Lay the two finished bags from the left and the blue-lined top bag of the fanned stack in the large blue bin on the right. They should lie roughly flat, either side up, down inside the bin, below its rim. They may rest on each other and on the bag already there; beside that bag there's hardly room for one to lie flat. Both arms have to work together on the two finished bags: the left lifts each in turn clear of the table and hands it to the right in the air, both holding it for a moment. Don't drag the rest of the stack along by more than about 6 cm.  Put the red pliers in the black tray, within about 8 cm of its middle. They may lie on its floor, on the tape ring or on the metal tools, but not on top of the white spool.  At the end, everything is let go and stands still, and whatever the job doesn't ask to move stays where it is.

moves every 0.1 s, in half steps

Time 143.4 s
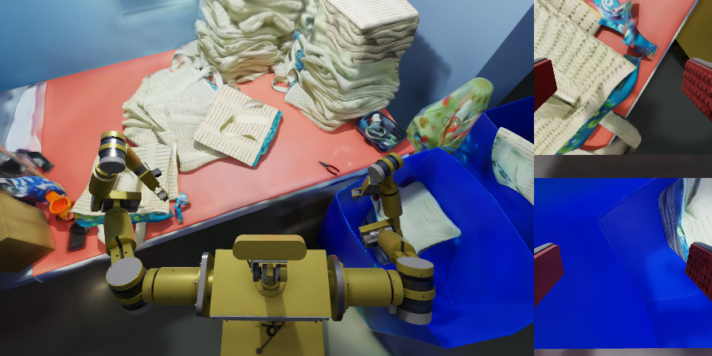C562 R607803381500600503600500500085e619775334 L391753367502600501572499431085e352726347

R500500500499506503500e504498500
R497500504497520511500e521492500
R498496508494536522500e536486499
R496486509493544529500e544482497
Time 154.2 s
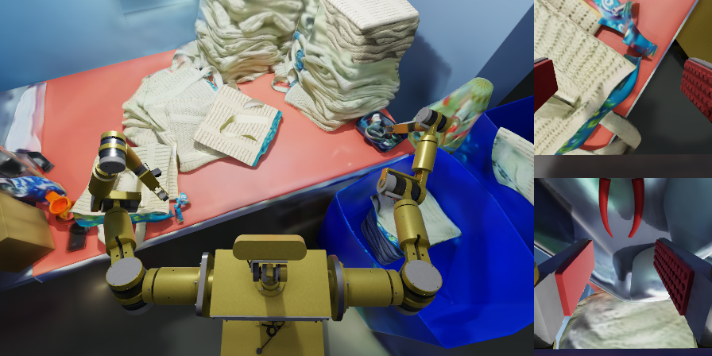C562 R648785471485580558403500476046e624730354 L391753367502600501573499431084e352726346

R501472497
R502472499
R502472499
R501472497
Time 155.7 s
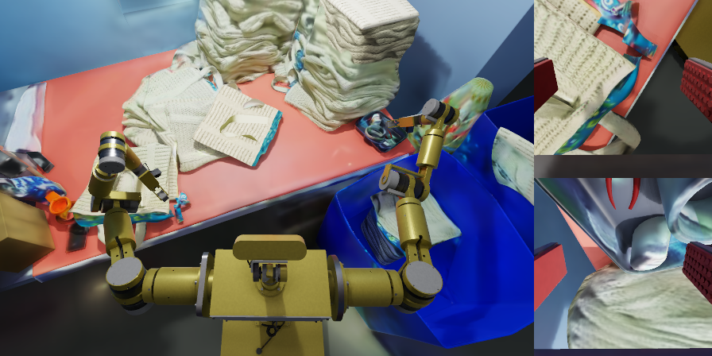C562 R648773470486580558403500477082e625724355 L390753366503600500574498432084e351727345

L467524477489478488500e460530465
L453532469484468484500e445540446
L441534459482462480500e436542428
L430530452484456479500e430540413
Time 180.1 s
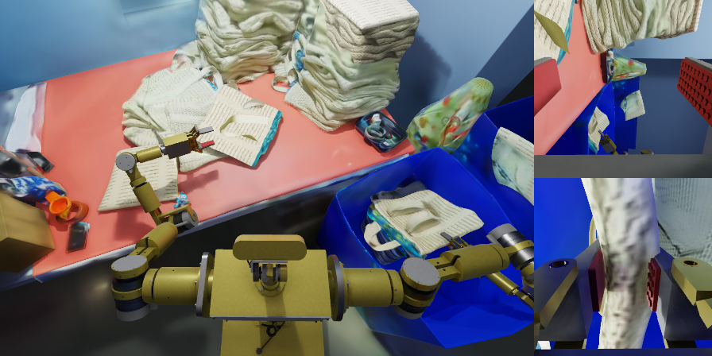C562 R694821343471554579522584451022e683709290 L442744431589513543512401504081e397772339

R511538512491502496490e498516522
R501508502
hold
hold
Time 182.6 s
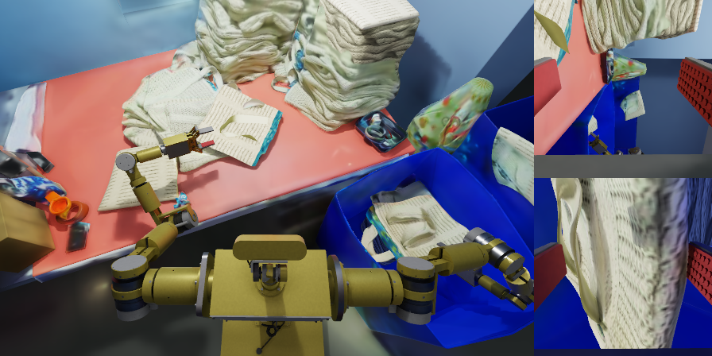C562 R699845333475567569524574437082e681727296 L442744431589513543512401504081e397772339

R507500487
R506502485497500499500
R504500482496502497500
R505498484
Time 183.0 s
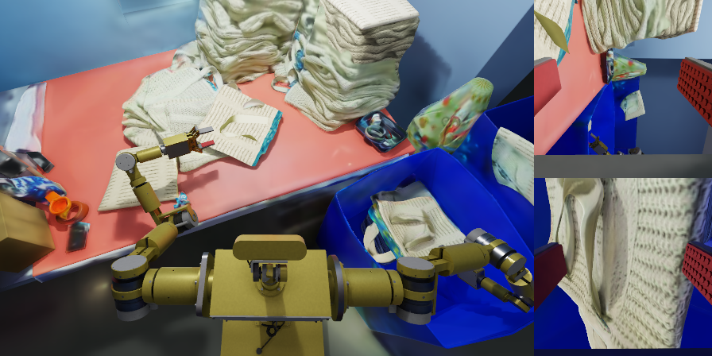C562 R700845330476569568523572435082e681726295 L442744431589513543512401504081e397772339

R507496487498500501500
R506496485
R503496489497500499500
R502496492
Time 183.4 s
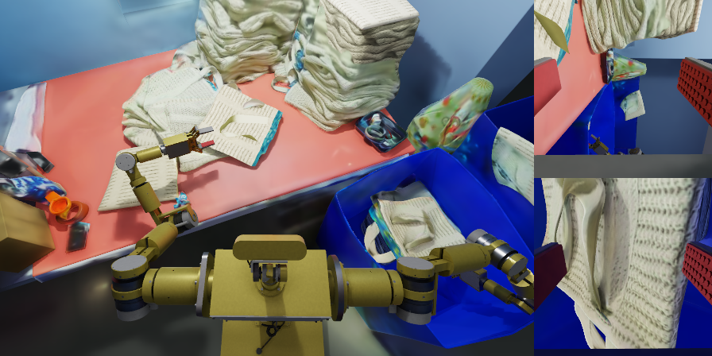C562 R701844328476570567523571434082e681725295 L442744431589513543512401504081e397772339

R503488494
R504480491
R503476494
R503474496
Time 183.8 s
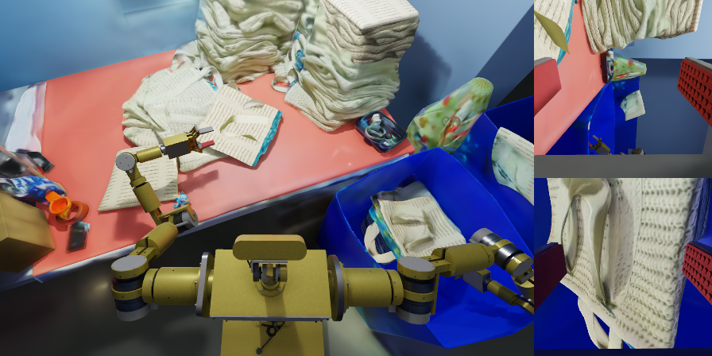C562 R702840326476570567523571434082e682722294 L442744431589513543512401504081e397772339

R504484498
R502496499
hold
hold
L478512510504498511500e481490508
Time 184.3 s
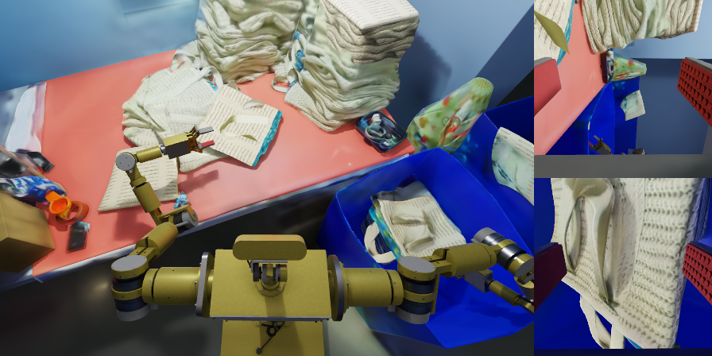C562 R702839326476570567523571434082e682720293 L441745431589514543514401503081e395771340

L418540538511494542500e437466523
L341558560516488571500e393436534
L282550560517484584500e377418529
L271528541512486576500e388418516
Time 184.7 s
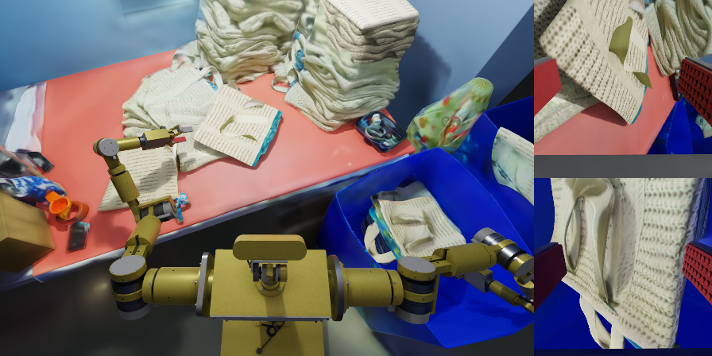C562 R702839326476570567523571434082e682720293 L405756442568551553562421496081e377760345

L337508519506490549500e426442506
L432496505502494517500e470478500
L491498500
hold
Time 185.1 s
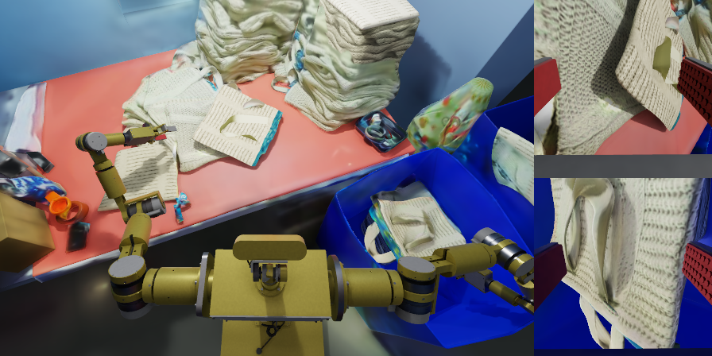C562 R702839326476570567523571434082e682720293 L390756444558559557573431497081e368753345

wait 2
L470512512500498509500e485492497
L391542542504490532500e450478488
L286572563507482558500e418462474
L203584549504480578500e400446463
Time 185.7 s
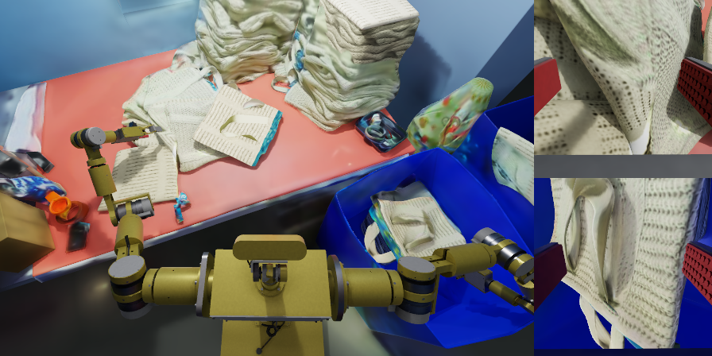C562 R702839326476570567524571434082e682720293 L357767453531571563591458502081e357747341

L164574511497480586500e401442456
L194546474491484576500e420448457
L299520466492490548500e450464471
L422506483496496518500e482486487
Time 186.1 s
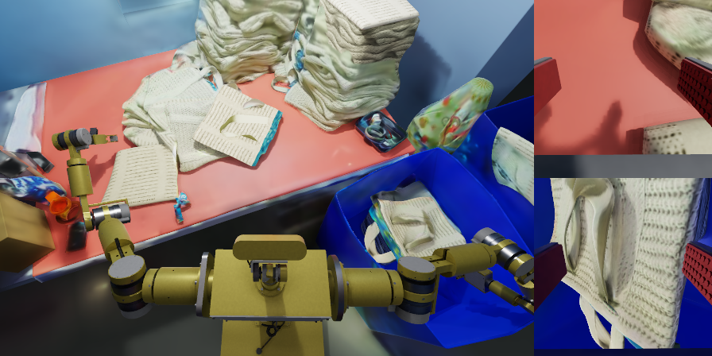C562 R702839326476570567524571434082e682720293 L304775450490579561599503512081e342738334

L487502498
hold
hold
hold
L498536505e504516498
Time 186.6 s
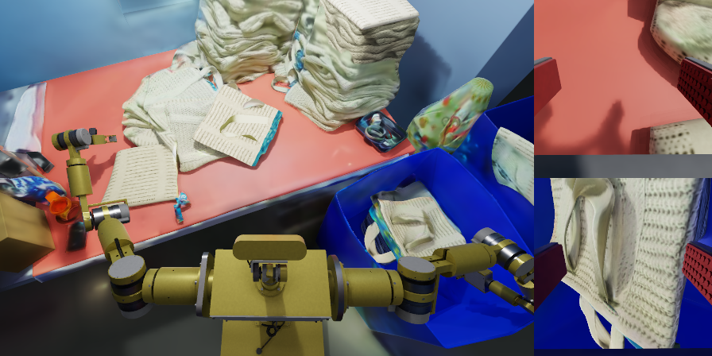C562 R702839326476570567524571434082e682720293 L303777450489579561599504512081e342739334

L498606513e511546492
L498622508e512550489
L499564498e506524494
L501512497
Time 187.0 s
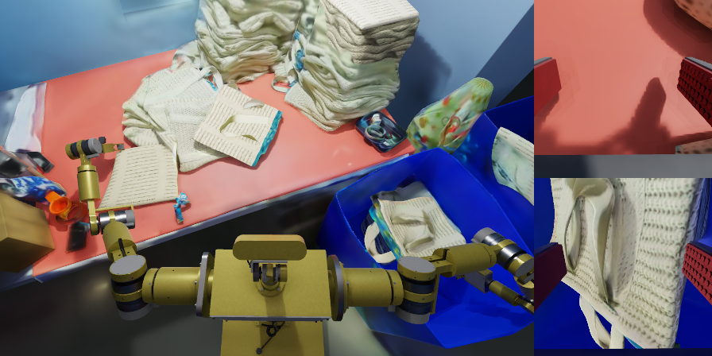C562 R702839326476570567524571434082e682720293 L303794451490579560599504512081e343745332

hold
hold
hold
L501502493500502500500e495502496
L507504471496508500500e486506483
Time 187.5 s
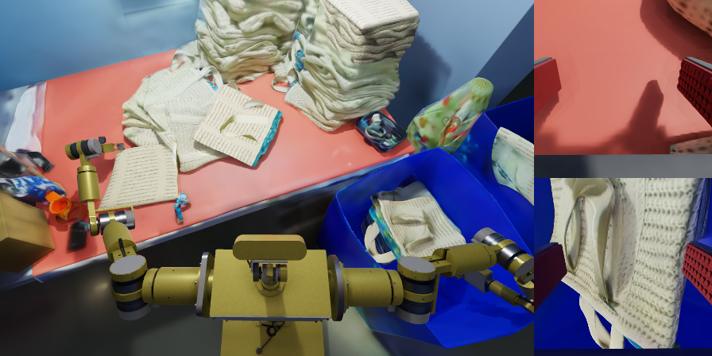C562 R702839326476570567524571434082e682720293 L304794450491579560599504510081e342746331

L514506442490514499500e475510466
L523502417488520500500e463514449
L536502396485528501500e457514434
L549502377480536504500e455506431
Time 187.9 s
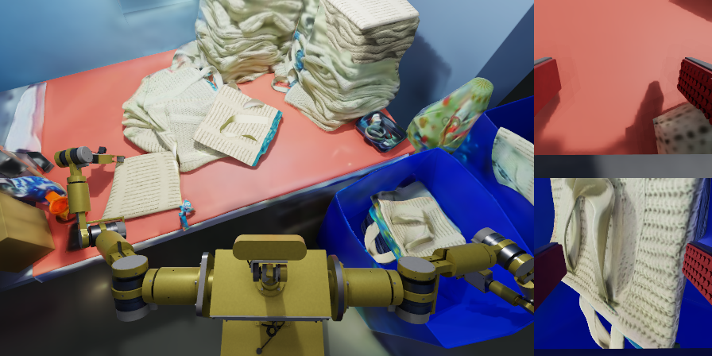C562 R702839326476570567524571434082e682720293 L311794431502585552599504491081e335748320

L559500365477540508500e456500428
L562500359474544512500e460494431
L561502362475544513500e466488439
L553502375477540512500e471484447
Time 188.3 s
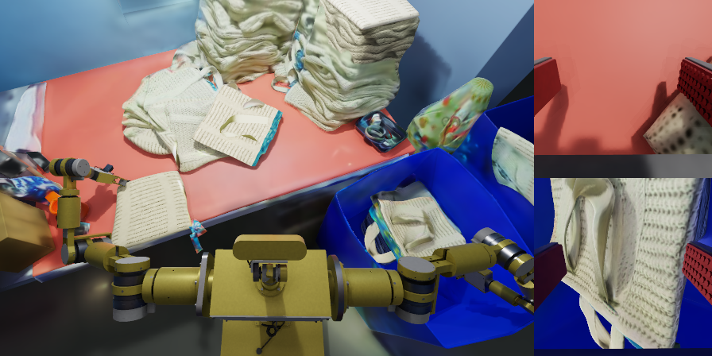C562 R702839326476570567524571434082e682720293 L325793401509594534590507458081e327747307

L538504399480532509500e480484463
L522502440488518507500e489490481
L507500480496506502500e496496493
hold
